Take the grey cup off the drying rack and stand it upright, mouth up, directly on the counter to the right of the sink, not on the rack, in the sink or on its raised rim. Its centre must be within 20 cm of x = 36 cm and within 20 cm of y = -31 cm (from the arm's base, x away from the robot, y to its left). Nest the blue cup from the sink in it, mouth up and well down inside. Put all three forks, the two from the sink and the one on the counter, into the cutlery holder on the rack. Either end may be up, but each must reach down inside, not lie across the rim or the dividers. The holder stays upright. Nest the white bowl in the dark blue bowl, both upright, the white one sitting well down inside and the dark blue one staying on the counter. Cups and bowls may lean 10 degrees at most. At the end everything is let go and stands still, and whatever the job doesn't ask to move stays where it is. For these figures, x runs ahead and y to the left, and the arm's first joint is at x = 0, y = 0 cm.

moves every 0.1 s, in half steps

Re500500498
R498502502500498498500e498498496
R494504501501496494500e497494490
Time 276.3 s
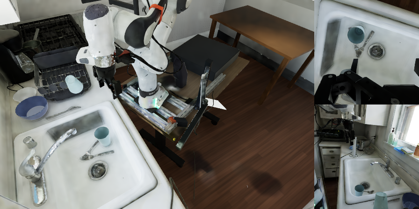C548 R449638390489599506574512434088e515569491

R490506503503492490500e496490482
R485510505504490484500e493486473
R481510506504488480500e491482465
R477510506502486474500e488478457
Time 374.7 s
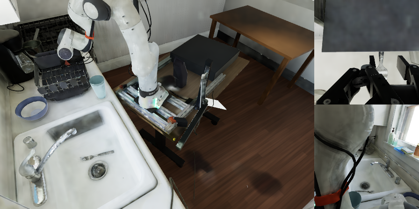C548 R331673552458534584411500455040e440573473

hold
R516486477
R529476450
R541466426
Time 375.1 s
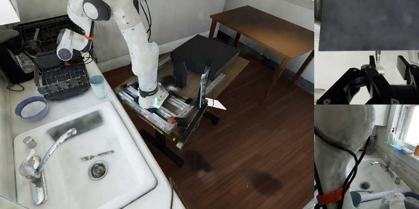C548 R330673550457533584411500455040e441572472

R545468430
R554462423496502498500
R558460419496500496500
R560456413495498493500
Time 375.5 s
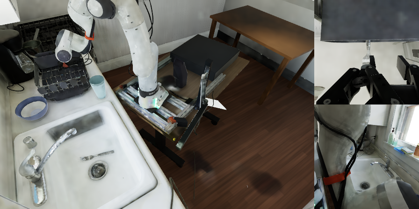C548 R332668539455532583412498453040e446569469

R555462427497498492500
R555460425497498492494
R556458423497498490494
R556456413497498490500
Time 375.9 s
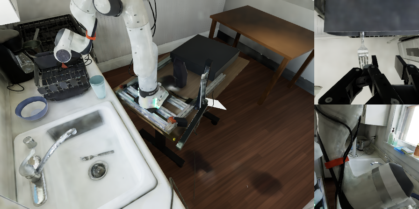C548 R335663529453534581413498451034e454565466

R551464428497498490500
R553464425497498490500
R556468423497496490500
R556468415497496490500
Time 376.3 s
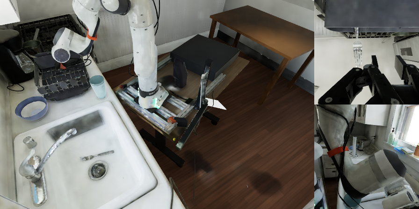C548 R337659518451536580414498448034e461562463

R551474432497498490500
R555480429497498490494
R557486425497496490494
R558490419497496490500
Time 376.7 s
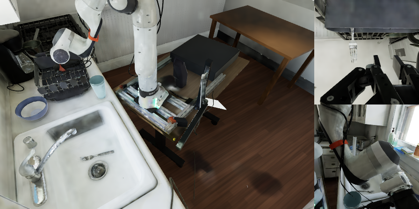C548 R340656508450538578416499446028e466560461

R561496409497490486500
R563502408496486482500
R565506412496482478500
R565516412494480477500
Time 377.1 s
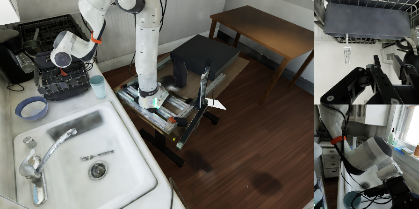C548 R345657493446542573420502440028e473559459

R563524412492478475500
R563528410492478475500
R563534412492478475500
R563538412492476477500
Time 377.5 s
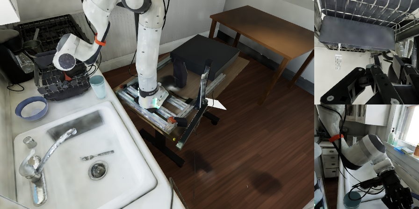C548 R350661480443549566427507432028e478558458

R560542413492476477500
R552532437494482481500
R552532437494482481500
R551536432492482481500
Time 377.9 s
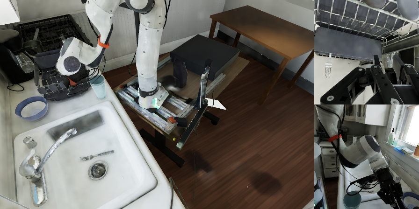C548 R354667469441555559435510425028e480558458

R556542423492480479500
R548532438494484481500
R548532436494482481500
R549534432494480481500
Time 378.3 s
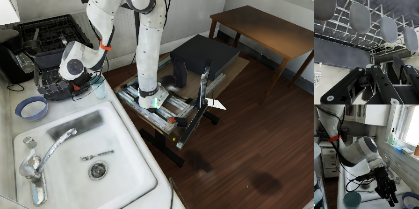C548 R358673459440561552442512419028e480558457

R554540423494478479500
R548532438496482484500
R548534436494482483500
R549538432494482481500
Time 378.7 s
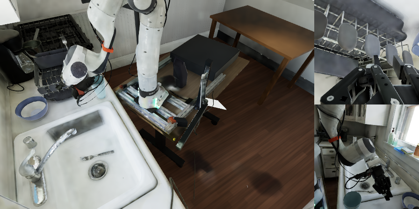C548 R363678449439565545451514414028e481558456

R549544424494480479500
R542538438496482482500
R542542436494482481500
R543546432494480479500
